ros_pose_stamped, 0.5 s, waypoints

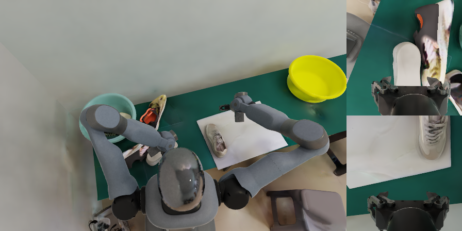R 531 -373 180, 44 -5 -90, 4 100 -3, 98. L 310 87 118, 17 14 -98, 84 50 22, 93. Camera -89 23 1331, 46 -3 -89, -9 -100 -2
right_pose: {position: {x: 0.5312, y: -0.3729, z: 0.1799}, orientation: {x: 0.016, y: 0.974, z: -0.021, w: 0.224}}
right_gripper: {position: 0.0977}
left_pose: {position: {x: 0.3096, y: 0.0874, z: 0.1181}, orientation: {x: 0.489, y: 0.865, z: 0.105, w: 0.038}}
left_gripper: {position: 0.0932}

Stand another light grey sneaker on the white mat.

right_pose: {position: {x: 0.5312, y: -0.3730, z: 0.1798}, orientation: {x: 0.016, y: 0.974, z: -0.021, w: 0.223}}
right_gripper: {position: 0.0987}
left_pose: {position: {x: 0.3144, y: 0.1005, z: 0.0555}, orientation: {x: 0.491, y: 0.866, z: 0.088, w: 0.035}}
left_gripper: {position: 0.1031}
